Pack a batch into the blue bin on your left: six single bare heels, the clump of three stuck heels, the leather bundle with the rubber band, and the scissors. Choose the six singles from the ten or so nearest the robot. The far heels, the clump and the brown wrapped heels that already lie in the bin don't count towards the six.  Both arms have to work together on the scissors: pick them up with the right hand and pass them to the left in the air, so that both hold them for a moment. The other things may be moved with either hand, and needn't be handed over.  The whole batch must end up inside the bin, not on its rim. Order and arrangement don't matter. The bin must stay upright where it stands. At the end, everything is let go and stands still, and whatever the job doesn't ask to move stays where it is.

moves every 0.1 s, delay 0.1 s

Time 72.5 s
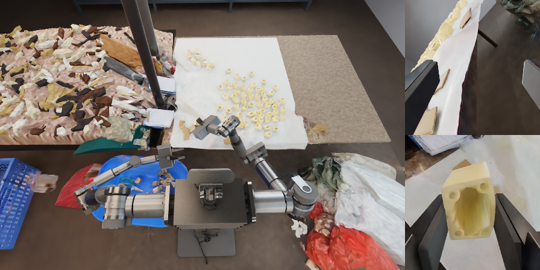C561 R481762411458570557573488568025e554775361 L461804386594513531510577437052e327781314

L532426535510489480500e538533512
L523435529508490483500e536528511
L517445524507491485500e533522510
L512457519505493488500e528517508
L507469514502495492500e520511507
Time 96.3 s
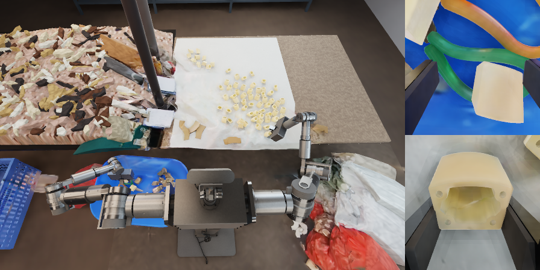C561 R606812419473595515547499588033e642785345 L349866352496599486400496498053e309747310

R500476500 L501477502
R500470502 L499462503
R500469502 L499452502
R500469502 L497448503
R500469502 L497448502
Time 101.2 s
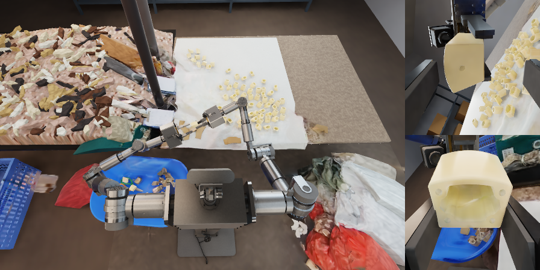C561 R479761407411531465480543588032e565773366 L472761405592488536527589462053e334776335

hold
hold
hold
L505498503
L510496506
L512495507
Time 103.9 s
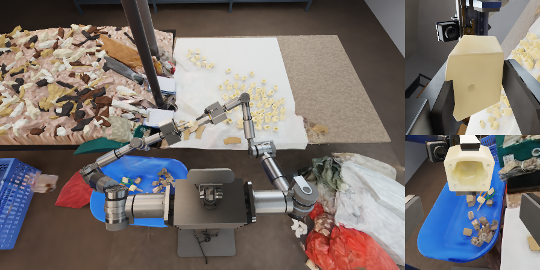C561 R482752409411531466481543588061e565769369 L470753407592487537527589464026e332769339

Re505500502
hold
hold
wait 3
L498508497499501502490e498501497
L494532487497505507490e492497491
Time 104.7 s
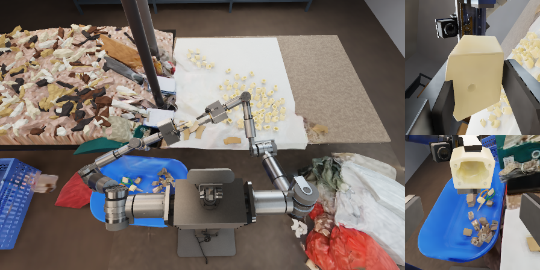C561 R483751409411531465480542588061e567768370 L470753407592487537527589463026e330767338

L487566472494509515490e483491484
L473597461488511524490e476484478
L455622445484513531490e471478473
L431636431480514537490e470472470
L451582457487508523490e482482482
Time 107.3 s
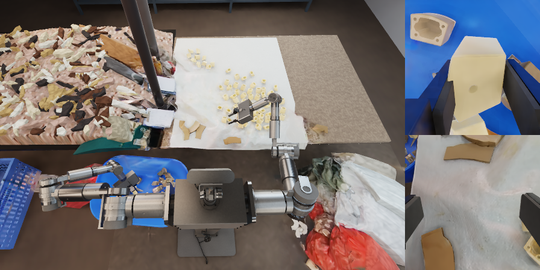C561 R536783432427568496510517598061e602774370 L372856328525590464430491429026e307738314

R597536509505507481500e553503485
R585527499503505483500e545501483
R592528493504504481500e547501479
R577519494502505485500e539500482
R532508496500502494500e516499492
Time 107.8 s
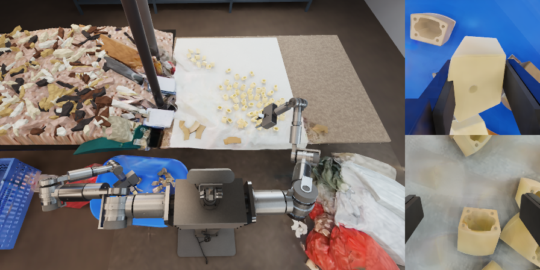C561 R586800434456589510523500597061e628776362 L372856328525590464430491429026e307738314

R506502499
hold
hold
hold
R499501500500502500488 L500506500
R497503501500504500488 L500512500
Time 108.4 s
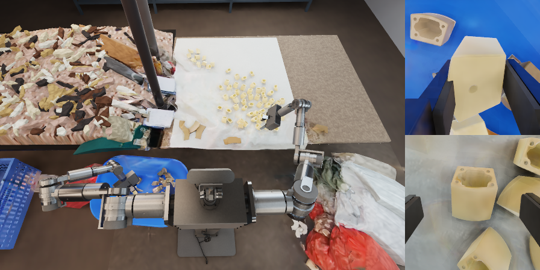C561 R591802434459591511525499597058e631776361 L372856328525590464430491429026e307738314

R496504501500505500494 L500515499
R496504500500505500500 L501515499e502520491
R497502500500503500500 L501510499e501518488
R496506501e491507499 L502509496
R495511502e489509498 L501508497
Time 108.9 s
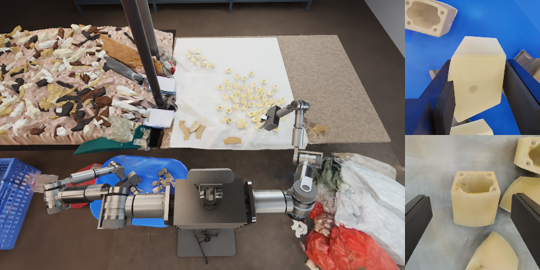C561 R590803434460591513531499595050e630778359 L372862329525590464430491429026e308745311

R491514501 L500509499
R492514501 L500509500e502515491
R495510501 L501507500e502514490
R496508501 L502507497
R497508501 L500507499
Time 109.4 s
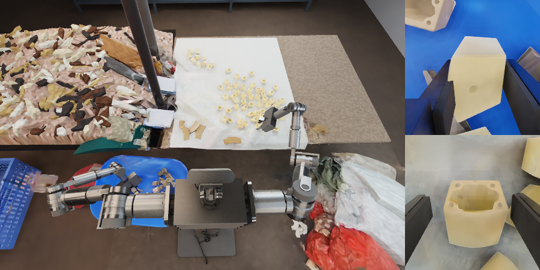C561 R587809435460591514531499595050e627781359 L372866329525590464430491429026e309750309

R498505500500501500477 L500504500500501499520
R499502499500501500477 L501501500500501499520
R500500500500500500491 L500500500500500500508
R500500500500500500493
R500500500500501500493
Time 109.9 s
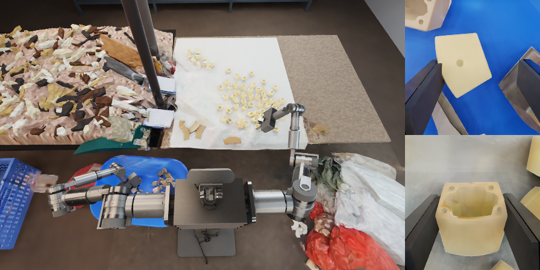C561 R587810435460591514531499595035e627782358 L372867328525590464429491430045e309751309

R500500500500501500493
R500488500 L498489503
R499476500 L496477507
R500458502 L495468505501500501508
R500445502e492475522 L497462503501500501508
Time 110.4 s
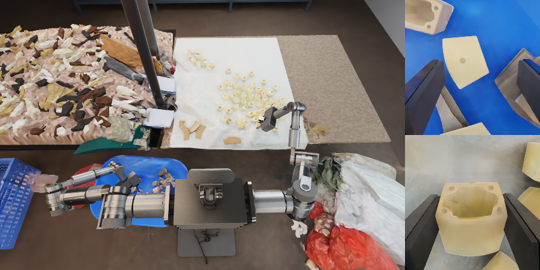C561 R587805434461591513532500595035e626780360 L372862329525590464430491430047e308748309

R500463503e492483515 L497477501
R497487503 L497493502
hold
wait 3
R492499502499501502490e495500502
R468496508499503508490e482502506
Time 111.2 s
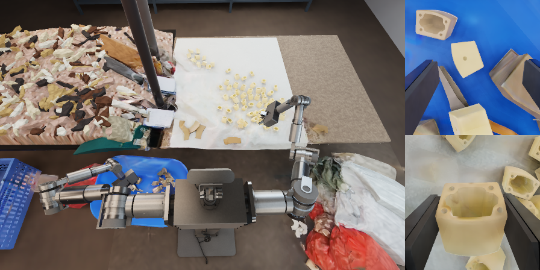C561 R586792435460591514532500595035e622774365 L371854330525590464429492430052e307740310

R436492514497505515490e465504509
R407486515494507521490e448505512
R385480512490509526490e433505511
R369473505485509529490e424504506
R361467495480508531490e419501501
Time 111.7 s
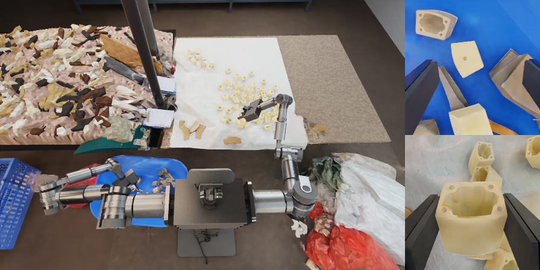C561 R545785442434574512543524587035e601776369 L371854330525590464429492430052e307740310

R361462484477506530490e418498494
R369460474474504528490e421496488
R383460469474501525490e429493484
R403464467476500520490e441492483
R427472471480499514490e456493485
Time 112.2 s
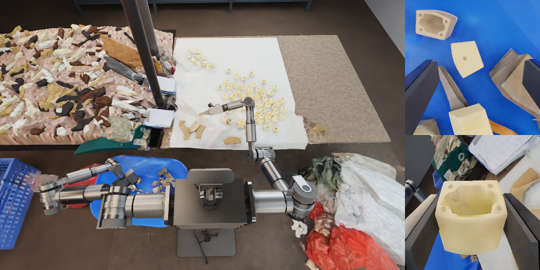C561 R481766432407536497527576559035e564774365 L371854330525590464429492430052e307740310

R456482481488498508490e473495490
R482492491496499503490e489498496
R497498498
hold
hold
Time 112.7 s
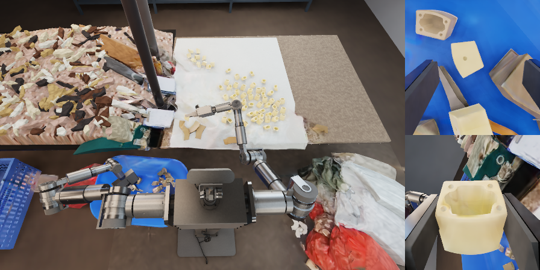C561 R465760424404525491518586547035e553772361 L371854330525590464429492430052e307740310

hold
L504501501500499499500e500501500
L514502505502498496500e501505500
L528503511504497493500e502510500
L542504516505495489500e504516501
L556503521506493486500e505522502
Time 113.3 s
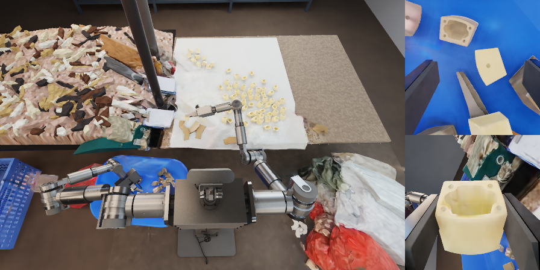C561 R465760425404525491518586547035e553772361 L379855333533589469432499427052e308743310

L566499527507491483500e507526502
L576492532508490480500e509529503
L581485536509488478500e511532503
L585476540509486476500e514534503
L585467543508485475500e517536504
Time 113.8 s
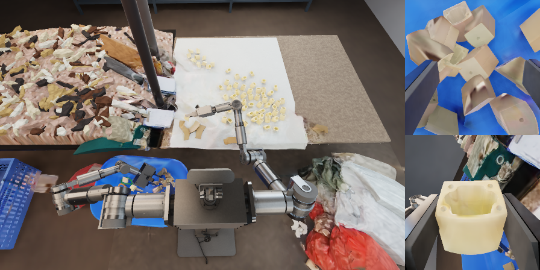C561 R465760425404525491518586547035e553772361 L416851351565575492453532418052e312757311

L583458546508484473500e520538505
L578448548508483472500e522538506
L570440548506483472500e524537506
L561434547505482471500e527537507
L550431547504481471500e529535507
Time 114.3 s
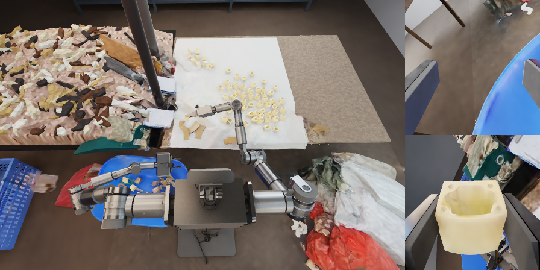C561 R465760425404525491518586547035e553772361 L455825377590534527503556417052e323776314

L539431544503482472500e530534507
L529432542502483473500e532533506
L519435537501483474500e533530506
L510440535499483474500e533527506
L503446531499484476500e532524506
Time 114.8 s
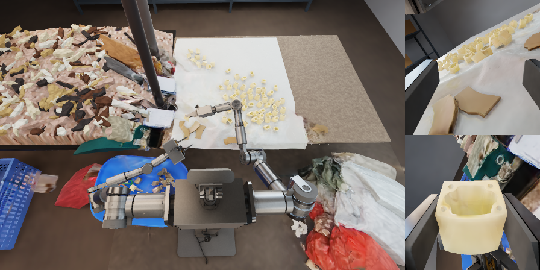C561 R465760425404525491518586547035e553772361 L469791401580488558557544431052e338791318

L499453526498486478500e530520507
L495461522498488480500e528517506
L493468518498490483500e525514505
L493475514498491486500e522512504
L494481510498493489500e518509504
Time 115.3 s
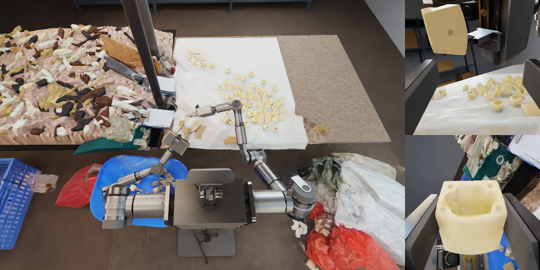C561 R465760425404525491518586547035e553772361 L466770414555465576583517447052e351800321

L496487507498495492500e513506503
L497492504499497495500e508503502
L499497501e503501501
hold
hold
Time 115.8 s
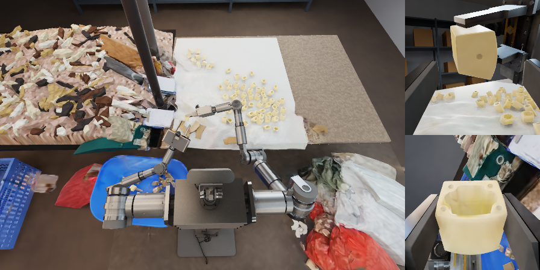C561 R465760425404525491518586547035e553772361 L464765416546462580588507453052e356803322

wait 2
L502497505
L504494510
L505491512e515508497
L505491512e517511493
Re510504503 L503493512
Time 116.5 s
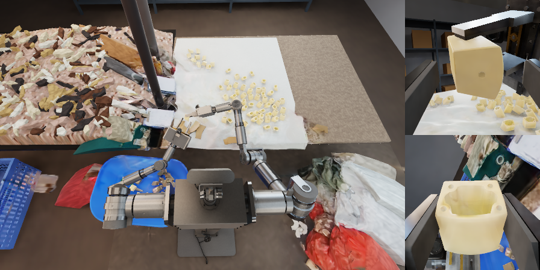C561 R465760425404525491518586547035e553772361 L466762420547461580588507452052e359804323

Re511504504 L503494510
R502503501 L502495507e510505498
L501498503500500500464e508506494
L500500501499500499464
L500500500500500500482
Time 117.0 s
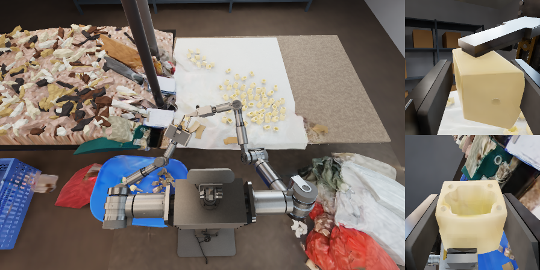C561 R465761425404526491519586547035e556773361 L466760424546461580588506453032e364806323

L500500500500500500488
L500501500500500500488
L500500499500500500488
R500500500500500500515
R500500500500500500515
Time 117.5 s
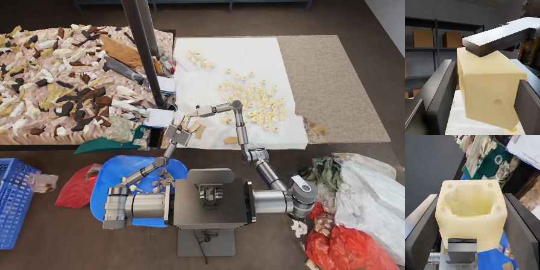C561 R465761425404526491519586547039e556774361 L466760424546461580588506453029e364806323

R500500500500500501506
hold
hold
hold
R502493500500500500512 L493496500
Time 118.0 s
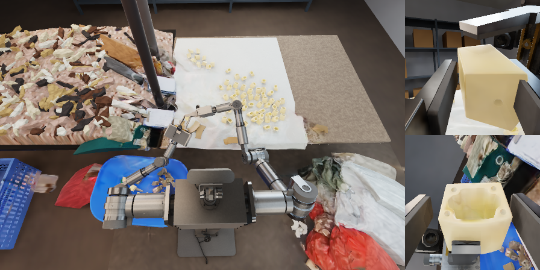C561 R465760425404525491518587547049e556774362 L466760424546461580588506453029e363806323

R506486501500500500512 L486491499
R509479501 L479487499
R510474501e511492511 L475484498e478491497
R507484502e511495508 L484490499e488495496
R503498502 L495497500
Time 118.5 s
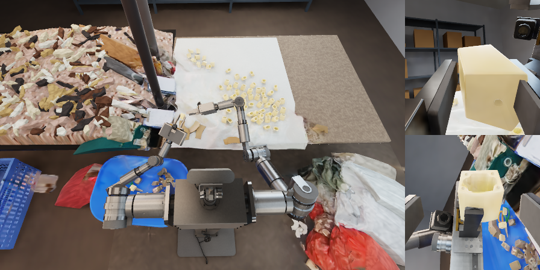C561 R468751425403524490517587546061e558771364 L459755423546461580588506452029e357803322

hold
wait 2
L497503500501499502490e496498499
L490512499501498505490e486494496
L480524497502497509490e472487492
L470534493504496514490e459479488
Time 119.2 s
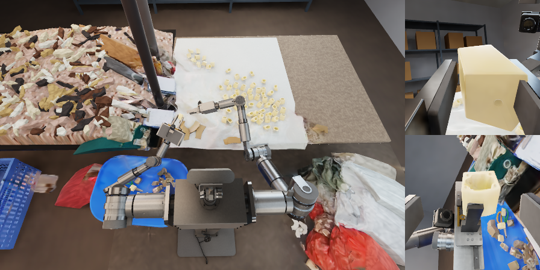C561 R469751425404525491518587547061e559771365 L455757422546462580588511455029e351800321

L463540488505497518490e450470486
L459541482506498520490e445461484
L458540475507500522490e444452484
L460537468507503523490e446443485
L462534462507506523490e450437487
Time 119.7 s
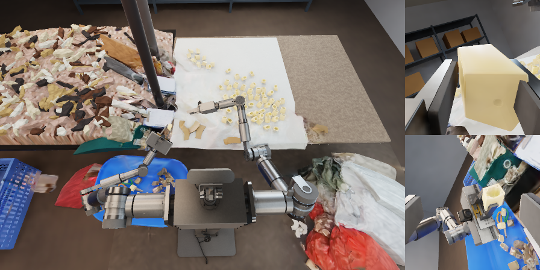C561 R469751425404525491518587547061e559771365 L436775413555469578581544461028e328782313

L466531456506510522490e457433490
L471528452504512520490e464431493
L475524452503513519490e473434497
L479520454501514516490e481440499
L482517459499512513490e487449501
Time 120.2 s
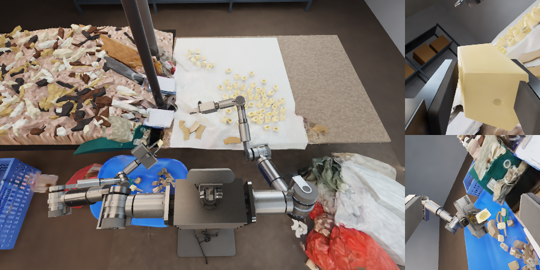C561 R469751425404525491518587547061e559771365 L422787389577485562552572453028e309751309

L487513468499509510490e493461502
L492508480499506506490e496477502
L496503492499502502490e499490500
L499501499
hold
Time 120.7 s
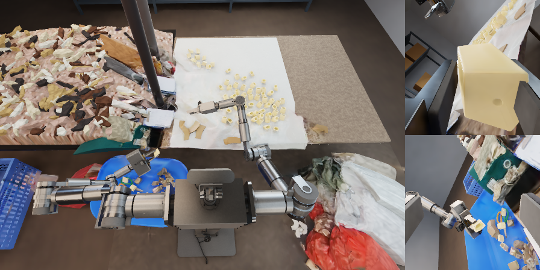C561 R469751425404525491518587547061e559771365 L418792378585495552537576447028e306736310

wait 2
L499507495500501503490e500497500
L497528483498505511490e499490500
L491555465495509521490e498481501
L479576447492513530490e498473503
L464588430490517535490e500467506
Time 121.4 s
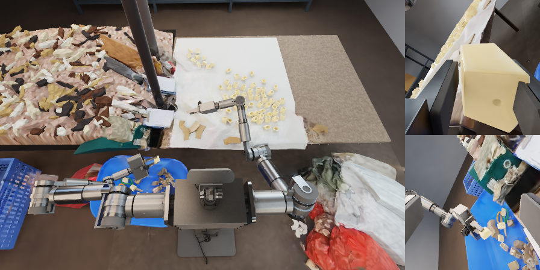C561 R469751425404525491518587547061e559771365 L416807368588516544515579440027e306731310

L446590419490521539490e503465511
L429582413490524540490e506465516
L416569411489525538490e509467521
L412551420490525534490e510472523
L418533435492523528490e511478522
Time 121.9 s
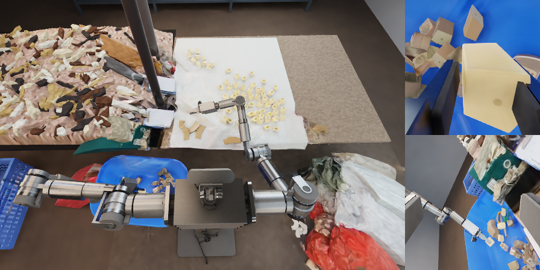C561 R469751425404525491518587547061e559771365 L384849325564577501441551438026e308715317

L433518453494518521490e509484518
L458508472496511512490e506491512
L484502489498504504490e503496505
L497500498
hold
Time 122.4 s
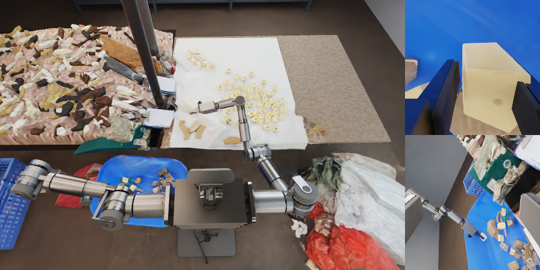C561 R469751425404525491518587547061e559771365 L361856308541590483417528451026e311709323

hold
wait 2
R505503502501500499500e502501500
R517510508505502496500e506504500
R535521515510505492500e512509499
R554531522514507487500e518513498
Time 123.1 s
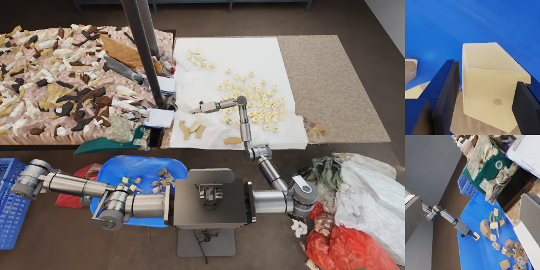C561 R473754427405529494523583552061e561772365 L361856308541590483417528451026e311709324

R572540527515509483500e523516497
R589545529515510480500e528518496
R606550527514512477500e531521493
R620550521512514474500e533522491
R629549511509515472500e534522489
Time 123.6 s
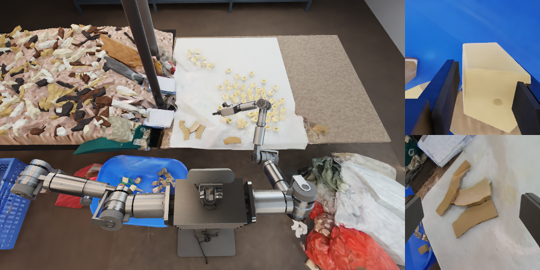C561 R517777441423560522557551564061e573781363 L361856308541590483417528451026e311709324

R633544500505515472500e535521488
R631537487501516474500e534519487
R622529476499516477500e531517486
R607522470497514480500e527515486
R587516468496512484500e523511488
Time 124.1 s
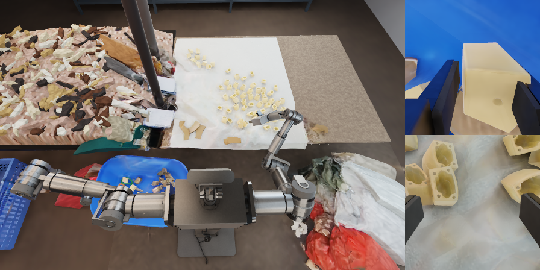C561 R582796438467585540587512547061e589790357 L361856308541590483417528451026e311709324

R563509473497510488500e517508490
R536505483498506493500e510505494
R514502493499502498500e504502497
R503500498
hold
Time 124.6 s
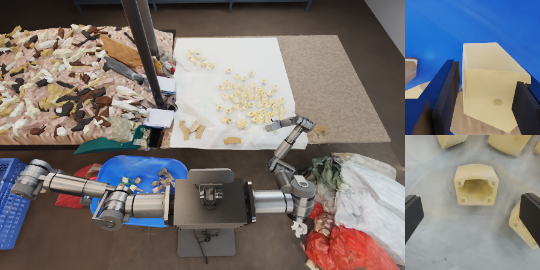C561 R605800429484590540593500537061e596793354 L361856308541590483417528451026e311709324

hold
hold
R500504504500500500485 L500506499
R500508507500501500485 L500512499
R499509507500501500494 L500515499
R498509507 L501515499
